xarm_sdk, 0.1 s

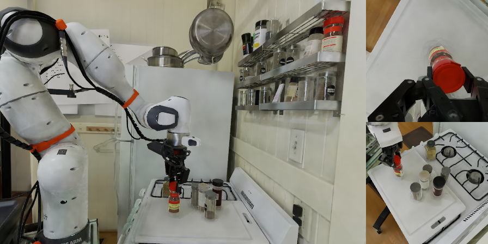R 358 26 161, -1 0 -100, -17 98 0, 45. Camera 75 -609 467, 43 90 -7, 90 -42 5
arm.set_servo_cartesian([357.9, 26.2, 160.7, 180.0, -0.3, -170.0])
arm.set_gripper_position(436)

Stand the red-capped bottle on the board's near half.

arm.set_servo_cartesian([351.5, 36.8, 153.3, 180.0, 0.1, -171.0])
arm.set_gripper_position(47)
